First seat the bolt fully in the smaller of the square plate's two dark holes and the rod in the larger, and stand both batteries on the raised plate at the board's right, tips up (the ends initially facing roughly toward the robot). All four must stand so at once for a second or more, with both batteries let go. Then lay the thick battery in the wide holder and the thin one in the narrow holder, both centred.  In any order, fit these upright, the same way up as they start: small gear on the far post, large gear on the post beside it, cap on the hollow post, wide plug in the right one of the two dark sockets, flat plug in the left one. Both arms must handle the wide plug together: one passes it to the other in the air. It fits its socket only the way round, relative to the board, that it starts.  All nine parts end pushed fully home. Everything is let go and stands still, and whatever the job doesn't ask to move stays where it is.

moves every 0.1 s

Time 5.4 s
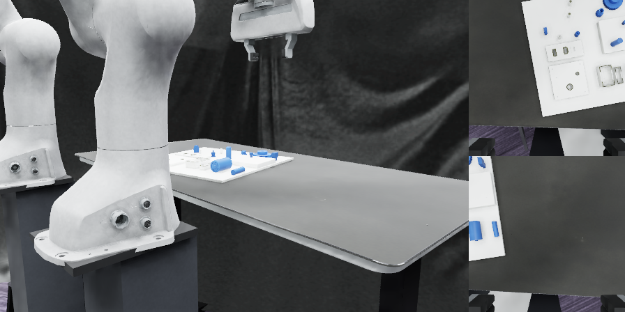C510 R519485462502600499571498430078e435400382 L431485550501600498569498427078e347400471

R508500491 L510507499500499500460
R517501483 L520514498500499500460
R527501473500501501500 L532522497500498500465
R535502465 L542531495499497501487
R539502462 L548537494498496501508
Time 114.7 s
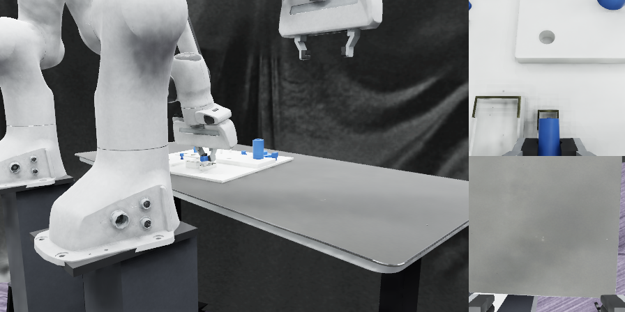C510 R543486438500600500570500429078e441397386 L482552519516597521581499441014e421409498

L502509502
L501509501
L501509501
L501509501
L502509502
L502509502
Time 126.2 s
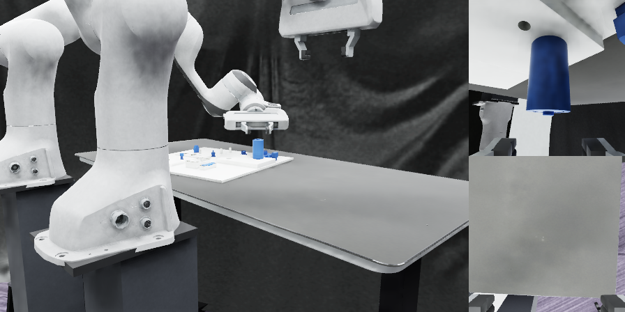C510 R543486438500600500570500429078e441397386 L519533537505534406600501505047e427446547

hold
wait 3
L501510499
L501520499
L501519498
L502524498500499499500
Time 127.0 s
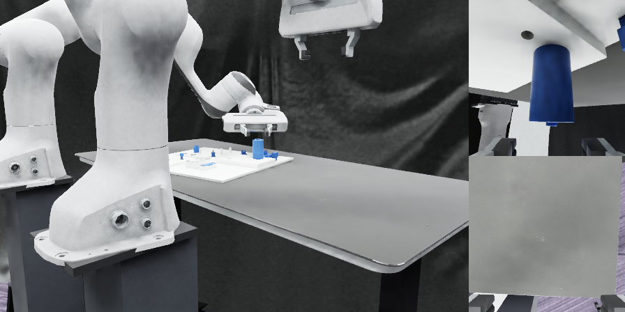C510 R543486438500600500570500429078e441397386 L518535537506535406600501506047e427446547

L504525498
L504526499
L505524499
L505522499
L506520499
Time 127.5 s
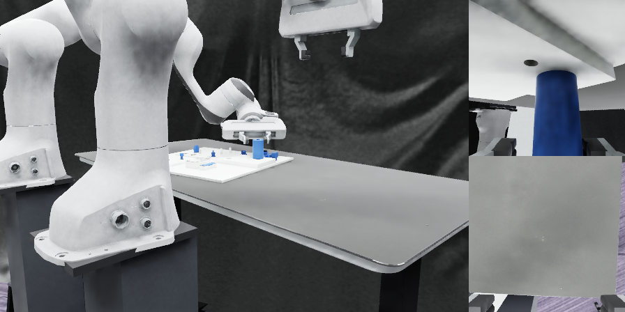C510 R543486438500600500570500429078e441397386 L517541537507535406600500507047e427449548

L507519500
L508519500
L508518500
L509517501
L509516501
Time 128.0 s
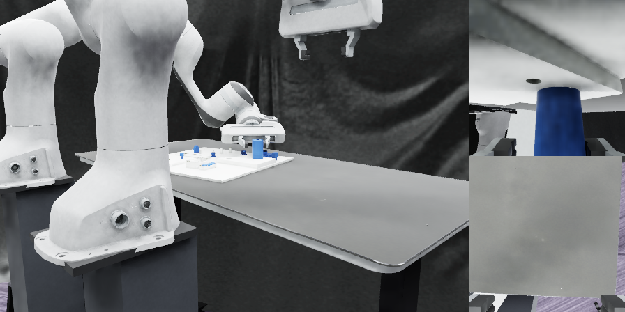C510 R543486438500600500570500429078e441397386 L516544537507534406600500508047e428450549

L509514501
L510512501
L510511501
L510510502
L509510502
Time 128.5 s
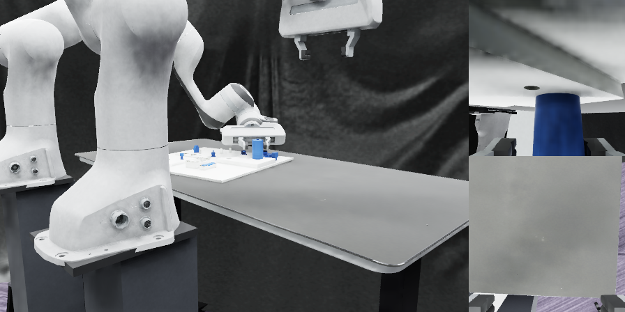C510 R543486438500600500570500429078e441397386 L517545536507534406600501508047e428451548

L509509502
L508506503
L506501505
L503496505
L500494504
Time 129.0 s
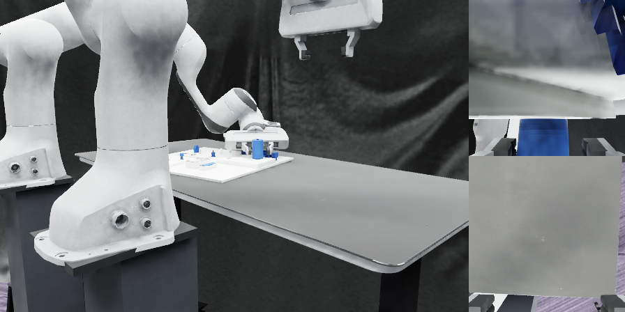C510 R543486438500600500570500429078e441397386 L519549537507534406600499507047e430456548

L499494502
L498496500
L497497499
L497498499
L497498499
L498498499
L498498499
L498498499
L498498499
L498498499
L498498499
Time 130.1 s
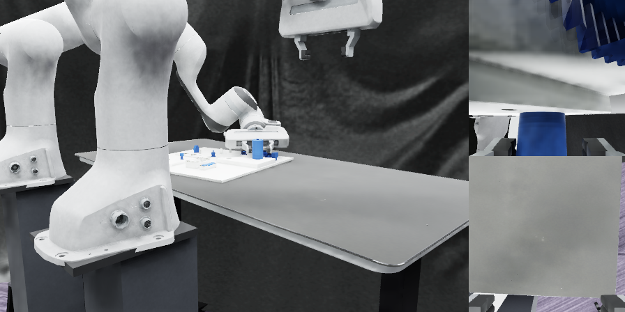C510 R543486438500600500570500429078e441397386 L519548537506534406600499507047e430456548

L498498500
L498498500
hold
hold
hold
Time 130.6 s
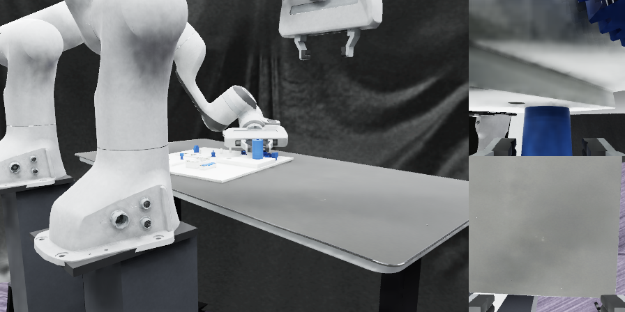C510 R543486438500600500570500429078e441397386 L518547537506534406600500506047e430454548

hold
L502502500
L502502500
L502502500500500500460
L502502500500500500460
L502501500500500500467
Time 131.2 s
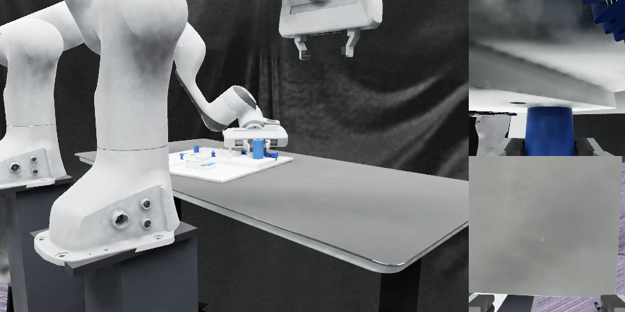C510 R543486438500600500570500429078e441397386 L518547537506534406600500506033e429454548

L502502500500500500468
L502502500500500500468
L502501500
L501491500502501499490
L499480499503501499490
L493479498510504498490
L486479495517507498490
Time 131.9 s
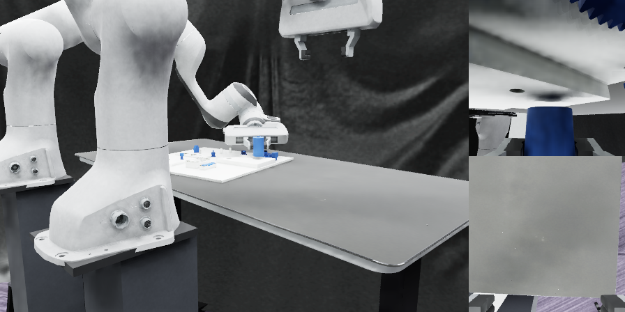C510 R543486438500600500570500429078e441397386 L519545537506536407600499506033e429453548

L479485492522509497490
L474488489524511497490
L470492489525511496490
L467495491526512496490
L466496492526512496490
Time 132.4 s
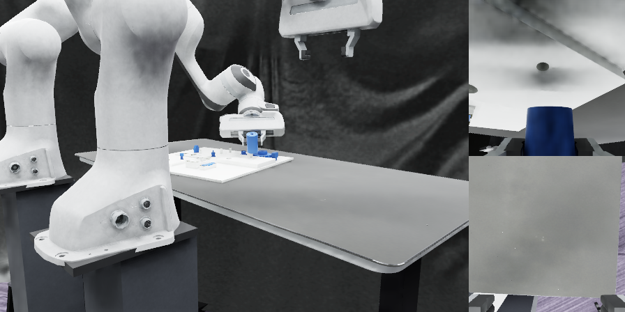C510 R543486438500600500570500429078e441397386 L513542535497563422600496494033e427435539

L466496493526512496490
L467495493525512496490
L467495493525512496490
L467495494525512496490
L467495494525512496490
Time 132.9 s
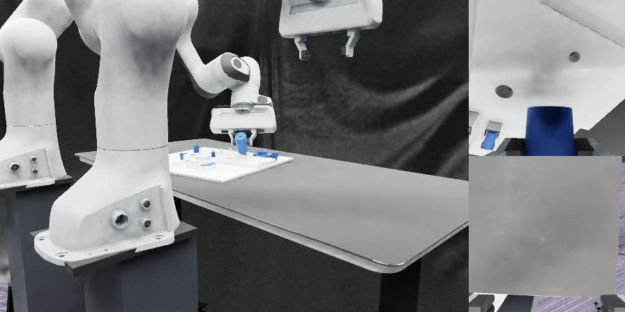C510 R543486438500600500570500429078e441397386 L505543533492584447598497479033e424422528

L467494494525512496490
L467494494525511497490
L467494494525510497490
L468493494525509497490
L468493494525509497490
